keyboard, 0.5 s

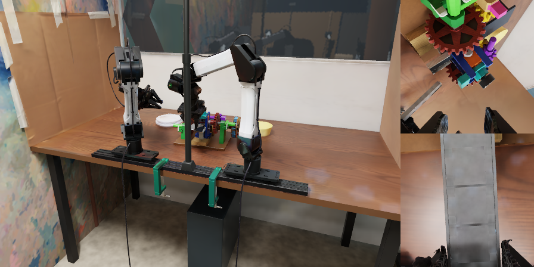R -35 428 1198, 1 96 27, 95 7 -32, 33. L -190 376 1344, 84 52 19, 20 -61 77, 29. Camera 575, 0 36 93, 100 0 0

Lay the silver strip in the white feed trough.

R> d2 f22 w7 i2 l3 x33
